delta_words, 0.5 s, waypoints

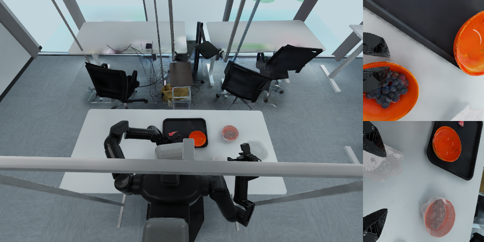R 405 1167 403, -21 83 52, 94 2 35, 92. L -14 1296 459, 49 87 -8, 45 -33 -83, 16. Camera 1351, 1 85 52, 100 -1 0

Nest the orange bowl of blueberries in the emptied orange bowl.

L left 1 up 47 tipaway 0 close 16
